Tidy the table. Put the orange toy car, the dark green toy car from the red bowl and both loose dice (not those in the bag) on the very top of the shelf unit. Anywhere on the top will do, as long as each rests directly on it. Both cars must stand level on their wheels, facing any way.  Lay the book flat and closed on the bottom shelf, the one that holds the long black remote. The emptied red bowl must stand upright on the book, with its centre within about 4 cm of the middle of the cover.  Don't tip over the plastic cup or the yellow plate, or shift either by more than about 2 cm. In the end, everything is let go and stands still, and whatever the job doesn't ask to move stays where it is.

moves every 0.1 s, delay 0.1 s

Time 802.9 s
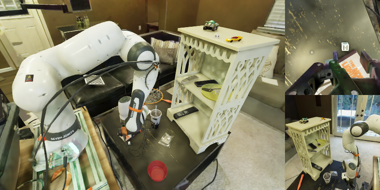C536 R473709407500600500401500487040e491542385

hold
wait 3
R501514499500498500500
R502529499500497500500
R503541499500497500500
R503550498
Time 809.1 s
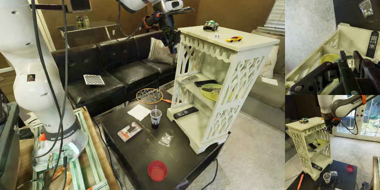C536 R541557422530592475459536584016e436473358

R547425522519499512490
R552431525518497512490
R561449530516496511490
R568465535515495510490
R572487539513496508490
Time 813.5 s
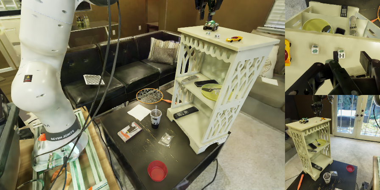C536 R572525435513599508451500587040e464488369

R441519472
R430536466498499502500
R430560467498498502500
R432572470
R435581476499497500500
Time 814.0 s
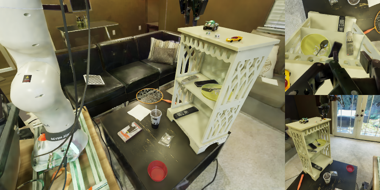C536 R554532427512599508450499587040e445476359

R439585482500497499500
R445585491500496498500
R449583500500496498500
R453581507501495498500
R456579513501496497500
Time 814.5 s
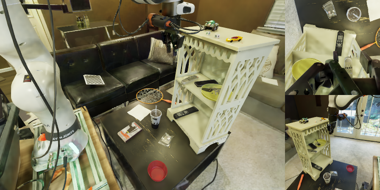C536 R534568422512599508447499585040e431471353

R460578517501496497500
R463578520501496498500
R466579523501497498500
R470581526500497498500
R472583529500496498500
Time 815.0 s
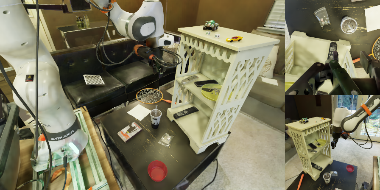C536 R520595425513599510443499582040e433472355

R473584532500496498500
R474585535501496499500
R474586536501496499500
R475588536501497499500
R476589536501497499500
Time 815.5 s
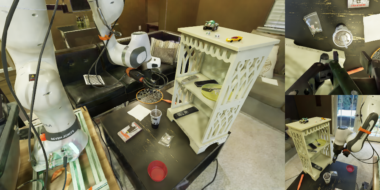C536 R508626432515598511439500579040e448479368

R477591536501497500500
R479592538501497499500
R481594539500496499500
R481596539500496498500
R482599539500496498500
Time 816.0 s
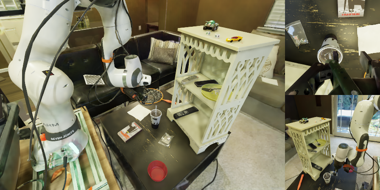C536 R496655439514598513437499577040e457497392

R484601538500497498500
R491599535500497498500
R497596532501498498500
R504584528
R507572525
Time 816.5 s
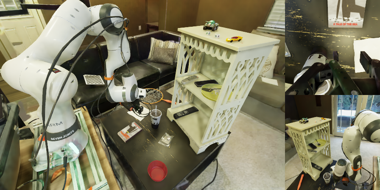C536 R490685447515598512434501575040e456523413

R507558522
R505547521
R501533519
R499523516
R496517514
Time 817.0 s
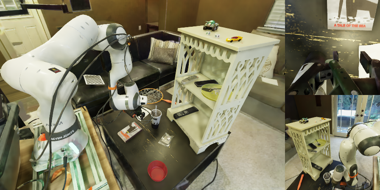C536 R493701450517598512433502574040e457539417

R495513512
R494512511
R493512510
R493512509
R494510507
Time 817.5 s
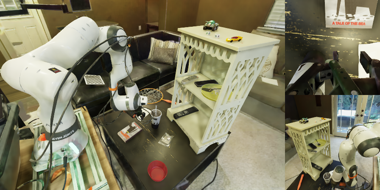C536 R494702452517598513433501575040e457542417

R496506504
R499502501
hold
R501497499
R500497499
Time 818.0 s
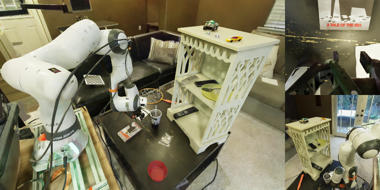C536 R492705453516598514434500575040e457544418

R499497499
R498498499
R498498499
R499497499
R499497498
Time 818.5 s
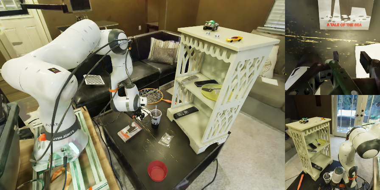C536 R492705453516598514434500575040e458544417

R500497498
R500498498
R500498497
R499499497
R499499497
R499499498
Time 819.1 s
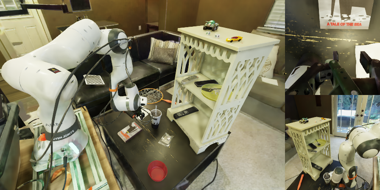C536 R493705453516598514434500575040e458544417

hold
hold
hold
hold
hold
R500513500500499500526
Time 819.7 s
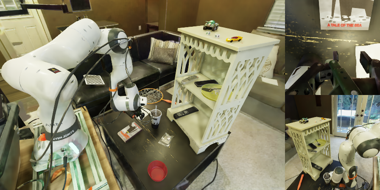C536 R492704453516598514434500575040e458544417

R501525499500499500526
R501539499500500500523
R502552501501500500513
R504555504
R505554506
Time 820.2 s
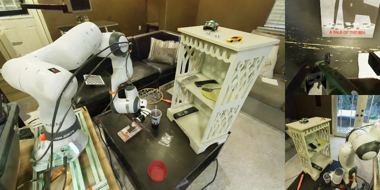C536 R491711451515598512434501575066e458549417

R506546508
R506539509
R505529510
R505520509
R504515508
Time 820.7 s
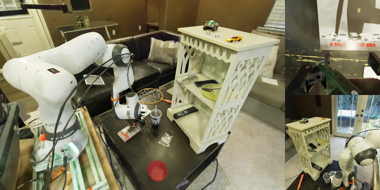C536 R492722451514598512433500575066e459560417

R504512506
R503510505
R503510504
R501510503
R501508502
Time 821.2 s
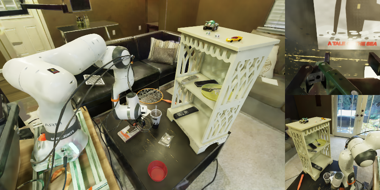C536 R492724452515598513434500575066e459562416

R501505501
hold
R501498501
R500497501
R500497500
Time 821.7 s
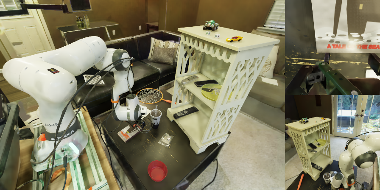C536 R493726452515598513434500575066e459565416

R500497500
R500497500
R500497500
R500497500
R500497500
R499497500
R499497499
R499498499
R499498498
R498499498
R498499498
R499499498
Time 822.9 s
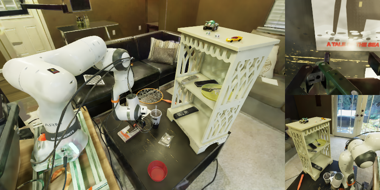C536 R493726453515598514434500575066e459565416

hold
hold
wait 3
R496501496
R492500491500501500500
R489500485500505500500
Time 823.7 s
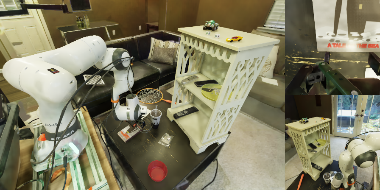C536 R492725452515598514434500575066e459564416

R488500481500509500500
R485500477499512499500
R482500473499513499500
R475499473499510499500
R471498474499507499500
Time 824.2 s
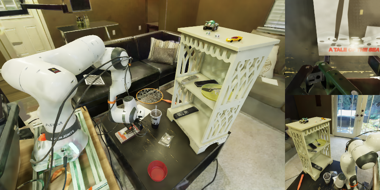C536 R488726445516598513441499581066e456564418

R469498474499505499500
R469498475499504499500
R474498478499503499500
R479499482499503499500
R484499486
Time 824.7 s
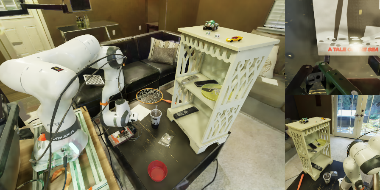C536 R475726436516598512444499583066e448564421

R488500488
R492500492
R494501495
R497501497
R498502499
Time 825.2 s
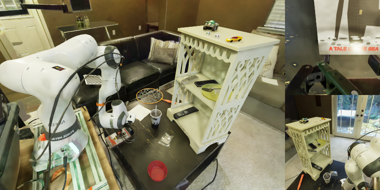C536 R472725433516598512444499583066e445564422

R499502499
R499502499
R499502499
hold
hold
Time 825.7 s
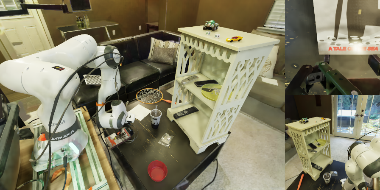C536 R471725433516598512445499584066e445564422

R502502500
R502502500
R502502499
R502502499
R502502500
